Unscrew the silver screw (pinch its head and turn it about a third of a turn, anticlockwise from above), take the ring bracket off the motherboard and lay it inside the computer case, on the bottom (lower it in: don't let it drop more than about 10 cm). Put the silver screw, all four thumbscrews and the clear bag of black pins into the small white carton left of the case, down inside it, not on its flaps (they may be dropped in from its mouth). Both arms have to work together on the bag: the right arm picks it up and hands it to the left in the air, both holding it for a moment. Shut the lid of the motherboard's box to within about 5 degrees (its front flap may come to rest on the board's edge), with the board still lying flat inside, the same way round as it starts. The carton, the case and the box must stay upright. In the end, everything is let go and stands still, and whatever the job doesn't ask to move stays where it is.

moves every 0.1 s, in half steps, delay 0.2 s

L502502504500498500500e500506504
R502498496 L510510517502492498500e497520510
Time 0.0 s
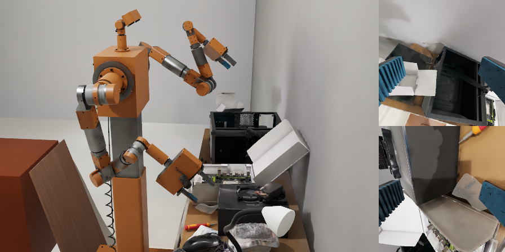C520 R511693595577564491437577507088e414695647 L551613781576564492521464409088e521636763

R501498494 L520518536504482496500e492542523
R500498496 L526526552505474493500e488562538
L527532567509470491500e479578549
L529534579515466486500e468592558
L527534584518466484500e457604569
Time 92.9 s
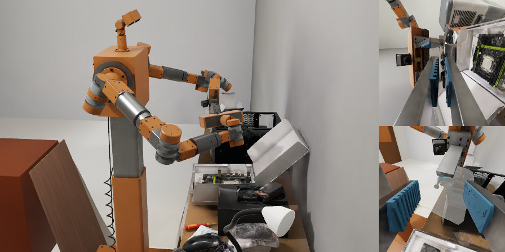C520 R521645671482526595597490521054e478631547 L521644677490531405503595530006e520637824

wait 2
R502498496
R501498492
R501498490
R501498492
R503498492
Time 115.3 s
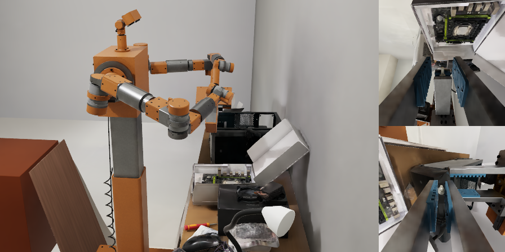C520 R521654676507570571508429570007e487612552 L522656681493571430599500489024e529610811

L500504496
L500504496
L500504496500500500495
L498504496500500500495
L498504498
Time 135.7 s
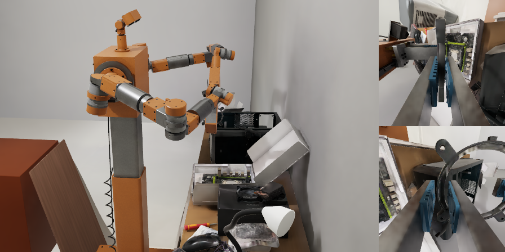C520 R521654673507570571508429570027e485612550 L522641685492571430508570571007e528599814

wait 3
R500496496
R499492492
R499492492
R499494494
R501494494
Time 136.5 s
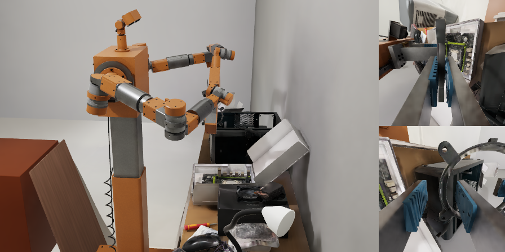C520 R521654672507571570508429570032e485612549 L522641685492571430508570571007e528599814

R499494494
R500494496
R499486494 L500488504
R499478490 L501478510
R501482492 L501484508
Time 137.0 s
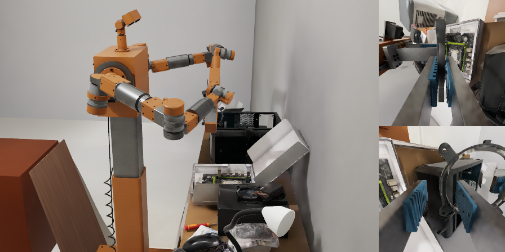C520 R521652671507571570509429570032e484611548 L522641685492571430507570571007e528599815

R502494496 L500494502
hold
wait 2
L519510524506498497494e496498517
L560534592517494494494e486500556
L594556667529490493494e471502600
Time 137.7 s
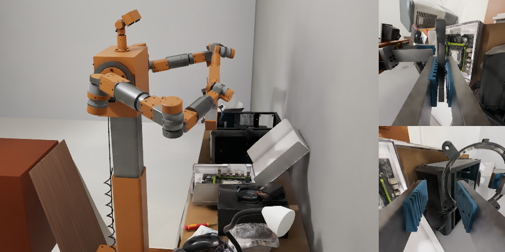C520 R521649670507571570508429570032e483609547 L523640688492572431508569572007e526598819

L599566709536488496494e456504617
L574554699532490499494e453504606
L541534636520492502494e465504570
L514512557508496501494e485502530
L501502510
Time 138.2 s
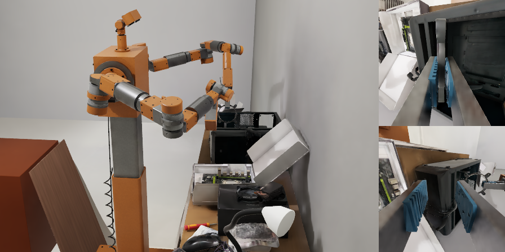C520 R521649670507571570508429570032e483609547 L543654733500588453503547588007e520599838

hold
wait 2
L524576481508498501494e518526466
L551722452523496504494e546580401
L535758450526498503494e546598384
L501638476516502502494e519556438
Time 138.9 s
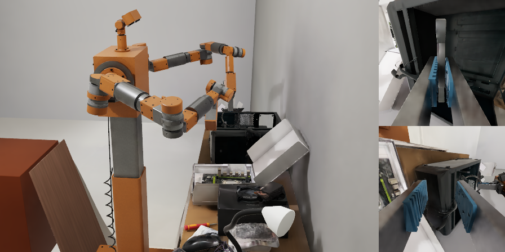C520 R521649670507571570508429570032e483609547 L551674729501591460501540591007e520603836

L493530491
hold
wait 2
L500508500
L500516500
L500518500
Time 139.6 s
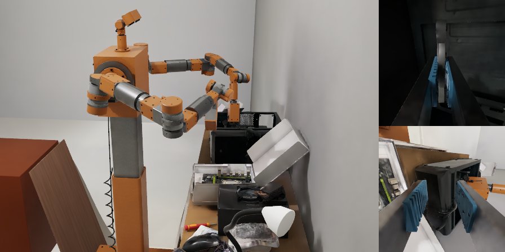C520 R521649670507571570508429570032e483609547 L550692726500594467502533594007e525614824

L498518500
L498512500
L500510500
L500512500
L498514500
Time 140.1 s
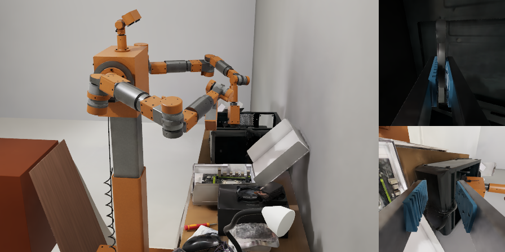C520 R521649670507571570508429570032e483609547 L551695726500594466502534594007e525615824

L498508500500500500516
L500502500500500500516
L500500500500500500511
hold
hold
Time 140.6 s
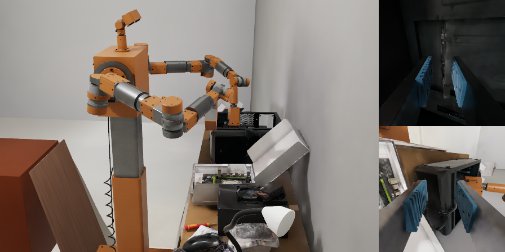C520 R521649670507571570508429570032e483609547 L551697726500594467502533594022e525616824

hold
L500490504
L501480508
L501476508
L501474508
L501484506
L502494502
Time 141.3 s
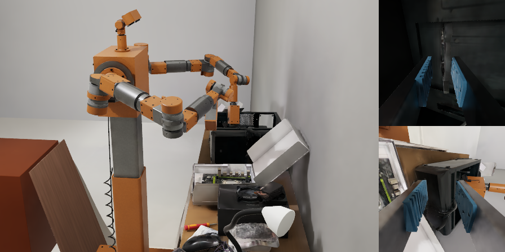C520 R521649670507571570508429570032e483609547 L550694727500594467502533594022e525615825

hold
hold
hold
L498454502e499480508
L485356512498498502500e496430521
L470286519e490394533
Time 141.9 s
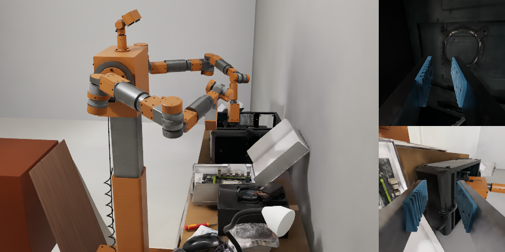C520 R521649670507571570508429570032e483609547 L550690728499595468502533595022e524610827

L472322521500502496500e487410528
L489420511e493460511
L500484504
hold
hold
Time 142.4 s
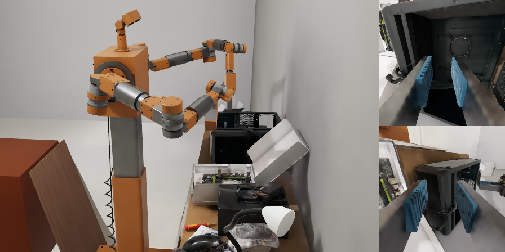C520 R521649670507571570508429570032e483608547 L545656731500594466502534594022e523596831

hold
R532504482493502491500e500490500
R613514427475504471500e502466500
R688512359453506455500e500442500
R713494308441510452500e498428502
R682474301444510462500e494432501
R611472357461508478500e494454501
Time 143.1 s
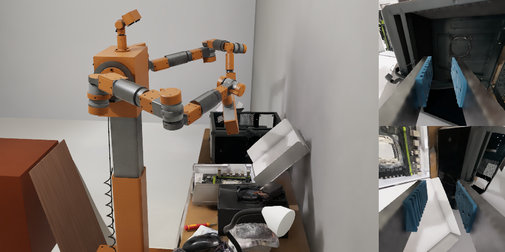C520 R554651642532583545494454589032e483601547 L545656732500594466502534594022e523596831

R542484443485504492500e496480500
R507496491
hold
hold
hold
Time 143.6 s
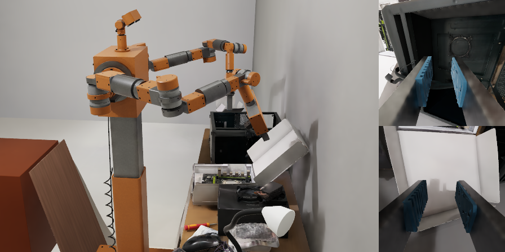C520 R569648624542586529494470595032e483593549 L545657732500594466502534594022e523596831

R528504479493502495500e505498506
R584512425475504489500e520492522
R614514383462506488500e530488535
R588508404469506491500e526490531
R538504460486502498500e512494515
R508500495
hold
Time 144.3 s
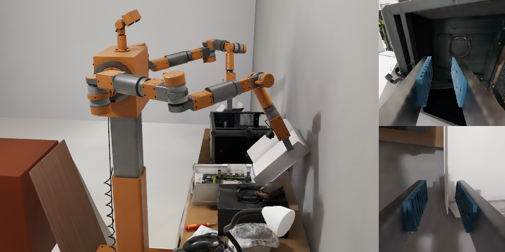C520 R588651604549587508496493600032e487591553 L545657732500594466502534594022e523596831

hold
hold
R504510504
R511520505
R513522507
R513524507
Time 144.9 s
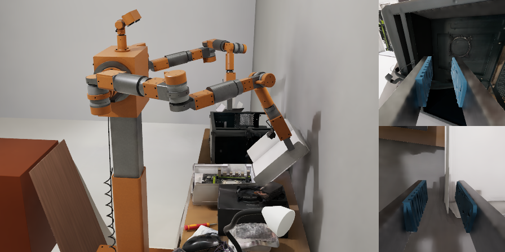C520 R589652605549587508496493600032e488592554 L545657732500594466502534594022e523596831

R513524507
R511524505
R511524505
R513524507
R507514505500500500495
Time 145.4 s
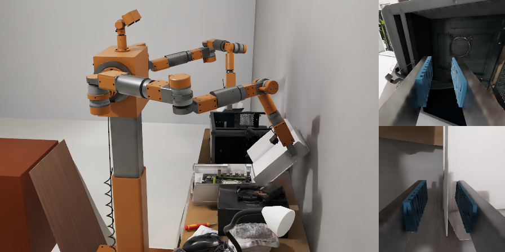C520 R592658607549587508496493600032e491595557 L545657732500594466502534594022e523596831

R500504502500500500495
R500500500500500500495
R500500500500500500495
R500500500500500500495
R500500500500500500495
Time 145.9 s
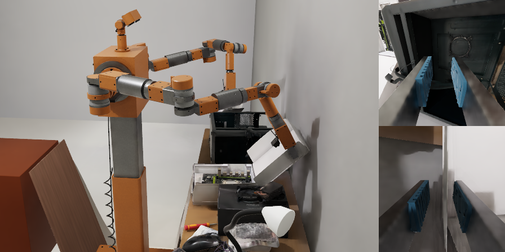C520 R593660607549587508496493600025e492596558 L545657732500594466502534594022e523596831

R500500500500500500495
R500500500500500500495
R500500500500500500495
R500500500500500500495
R500500500500500500495
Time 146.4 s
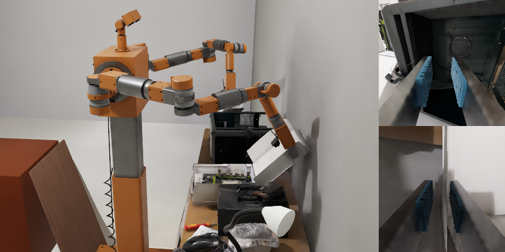C520 R593660607549587508496493600017e492596558 L545657732500594466502534594022e523596831

R500500500500500500495
R500500500500500500495
R500500500500500500495
R500500500500500500495
R500500500500500500495
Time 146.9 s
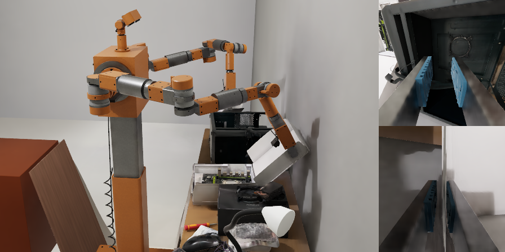C520 R593660608549587509495493600007e492596558 L545657732500594466502534594022e523596831

hold
hold
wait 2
R492494499499500494508
R480486500499500490500
R476486499499500488500
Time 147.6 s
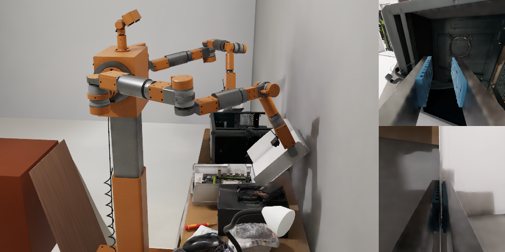C520 R593659608550586508495493600002e491596556 L545657732500594466502534594022e523596831

R480488498501500490500
R478488498501500490500
R476488499499500490500e475482475
R474488499499500490500e475482477
R476488499499500490500
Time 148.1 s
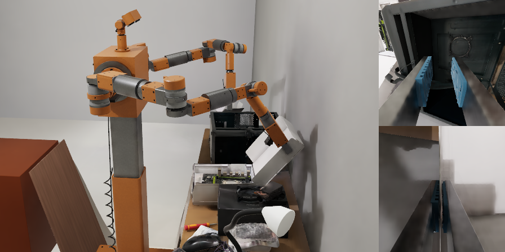C520 R587656608559580508494494600002e485594550 L545657732500594466502534594022e523596831

R476490499499500490500
R474490499499500488500
R474490499501500488500
R476492499501500490500
R476494499499502490500
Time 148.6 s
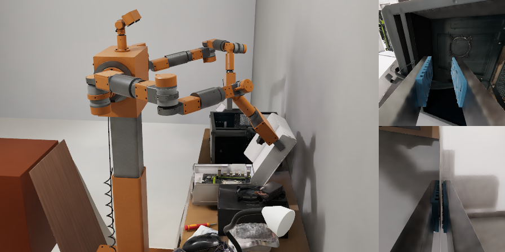C520 R580653608567574508493495600003e479592544 L545657732500594466502534594022e523596831

R474494501499502490500
R472494501501500490500
R474494499501500490500
R476496499501500490500
R474496501499500490500
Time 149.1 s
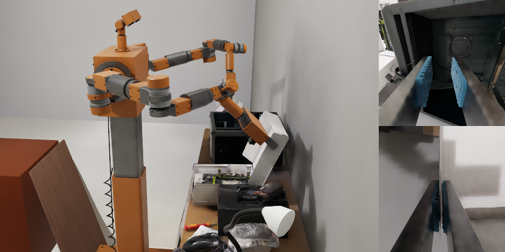C520 R574651608574567507494497600002e473592540 L545657732500594466502534594022e523596831

R472498499499500490500
R474498501501500490500
R474500501501500490500
R472500501499500490500
R470500501499500490500
